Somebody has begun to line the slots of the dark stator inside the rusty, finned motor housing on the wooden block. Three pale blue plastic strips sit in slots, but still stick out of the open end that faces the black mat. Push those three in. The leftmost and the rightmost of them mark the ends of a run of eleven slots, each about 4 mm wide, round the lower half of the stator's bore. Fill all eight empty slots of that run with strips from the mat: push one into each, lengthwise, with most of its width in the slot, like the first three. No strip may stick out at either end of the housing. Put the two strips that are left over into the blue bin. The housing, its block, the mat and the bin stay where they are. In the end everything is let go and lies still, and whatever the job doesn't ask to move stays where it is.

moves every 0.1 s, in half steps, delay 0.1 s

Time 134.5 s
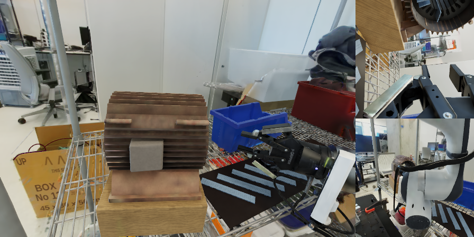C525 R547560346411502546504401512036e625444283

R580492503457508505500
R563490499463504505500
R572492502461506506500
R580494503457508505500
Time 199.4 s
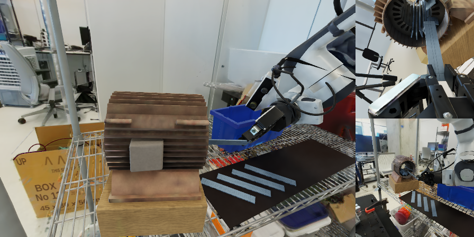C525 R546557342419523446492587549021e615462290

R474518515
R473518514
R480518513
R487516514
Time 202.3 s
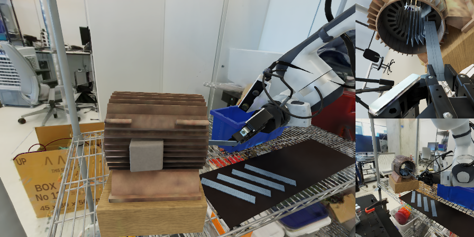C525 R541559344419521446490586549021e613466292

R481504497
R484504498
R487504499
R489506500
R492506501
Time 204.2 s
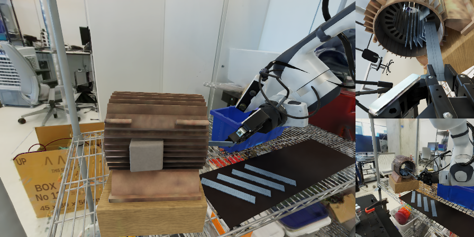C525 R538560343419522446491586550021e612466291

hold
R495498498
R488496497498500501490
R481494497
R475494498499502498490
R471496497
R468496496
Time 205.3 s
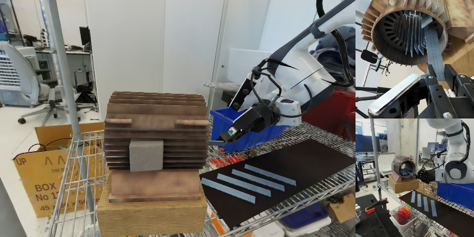C525 R532559342419523447492586550021e609465291

R459496496498502496490
R459496496
R462496497
R466496497
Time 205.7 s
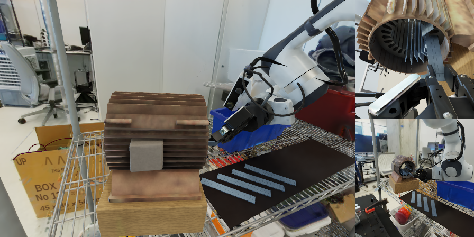C525 R526559342419524447493586550021e607464290

R471496499497504499490
R476498499
R478498499497502499490
R478496499499502498490
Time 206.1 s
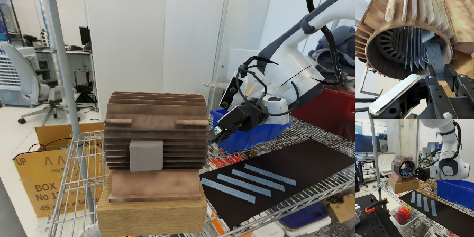C525 R523559341419525447494586550021e605463290

R478496499
R482496499
R487496499
R491496499
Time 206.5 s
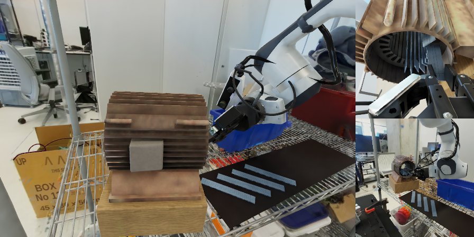C525 R521559341419526448495586551021e604463289

R494498501
R496498500
hold
hold
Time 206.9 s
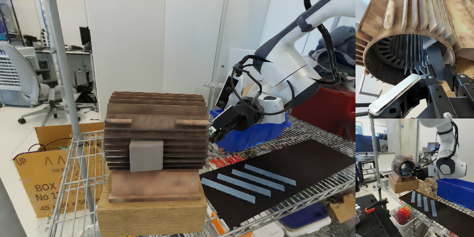C525 R520558341419526448495586550021e604463289

hold
hold
hold
hold
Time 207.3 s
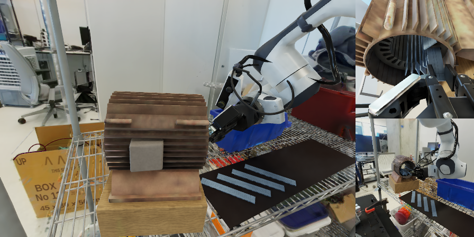C525 R519558341418525448495587550021e604463289

hold
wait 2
R501500502500500500514
R501500502500500500514
R501500502500500500514
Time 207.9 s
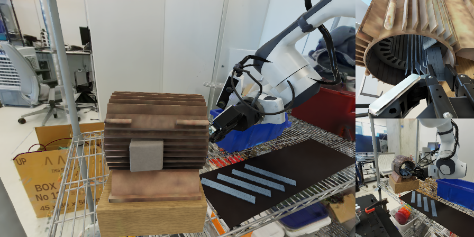C525 R520558341418525448495587550025e604463289

R501500502499500498507
hold
hold
hold
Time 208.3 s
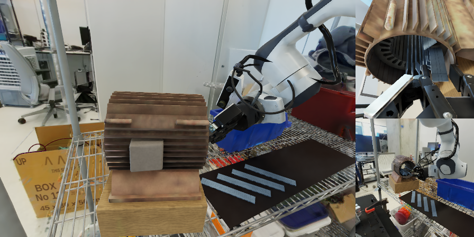C525 R520558341418525448495587550036e605463289

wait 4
R506504498
R514504496
R524506494
R533508490
R538508488
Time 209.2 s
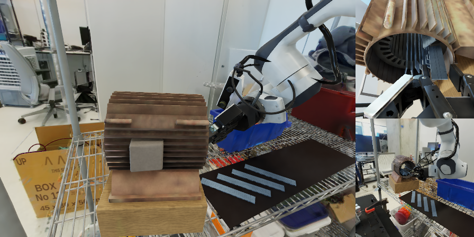C525 R520558341418526448496587549036e605463289

R540506483
R536500482
R530494483
R520492485504498505479
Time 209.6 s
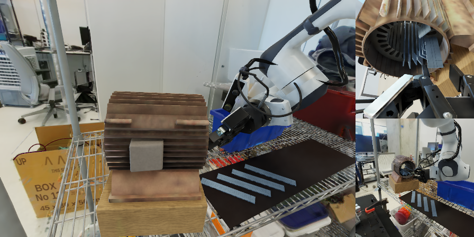C525 R525560340418526449498588548036e607462290

R513490486504496505479
R497492484504496505483
R484494483502496504493
R471496484
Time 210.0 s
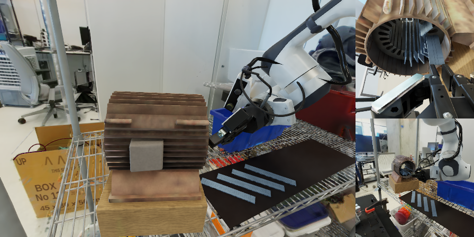C525 R526559340418526449497587549014e607461289

R461496484
R454498489
R451498493
R449498498
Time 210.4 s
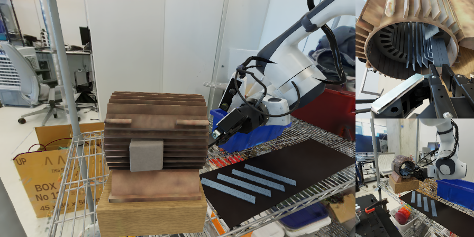C525 R522559338419526447496587549015e605461289

R448498500
R463500505
R475500508
R487500510
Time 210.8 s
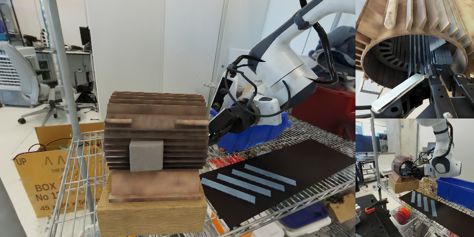C525 R515559336420527446496587550015e602461288

R492500512500506504500
R517498514500506504500
R542496517500504504500
R571504518506504498521
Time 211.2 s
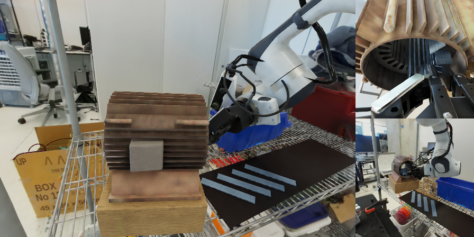C525 R515559337419527447496587550015e603461288

R593510515512504493521
R598510506518502490518
R599516497526502485508
R597522493532504478500
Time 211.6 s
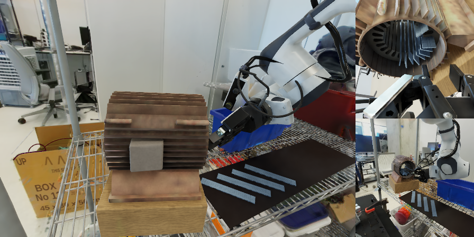C525 R527561342419532451502585553036e606458288

R580520488530502478500
R580522483531502476500
R584526484533502475500
R575526483529500477500
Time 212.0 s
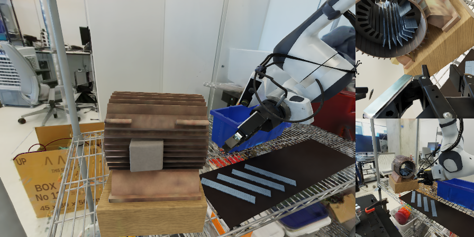C525 R539565344421547460513576564036e608450285

R582526482531500476500
R587528485532502473500
R576524485529500477500
R580524483530500474500
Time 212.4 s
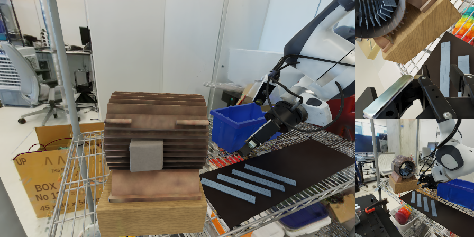C525 R550570345427562471524563574036e607443281

R585524485532502473500
R574522486529500477500
R578522484529500477500
R582524489531502476500
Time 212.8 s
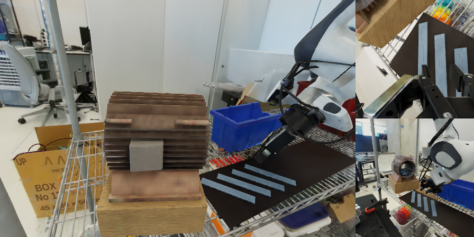C525 R562575346436575482534548581036e607437277

R570520490528502479500
R574520490530502478500
R577522493531502476500
R569518492528502479500
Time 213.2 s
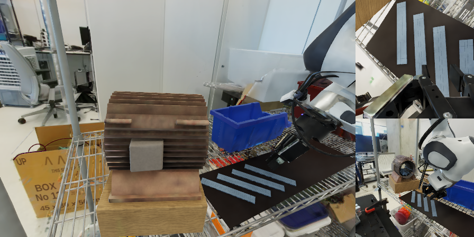C525 R572579347445583493541534585036e607434274

R570522492528502479500
R569522494528502479500
R560520494524500481500
R547524493522498484500
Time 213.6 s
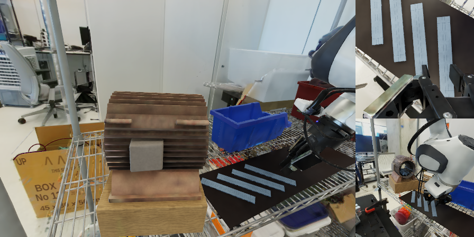C525 R585584348457590510548514587036e606433273

R533524495517498488500
R524526496515498489500
R516522497510496493500
R510526498506496498500
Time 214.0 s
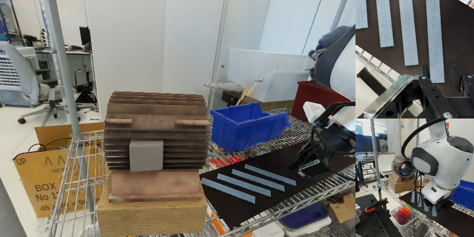C525 R591587347464591518550503587036e606433273

R504528500
R501530502
R500532504
R497532508
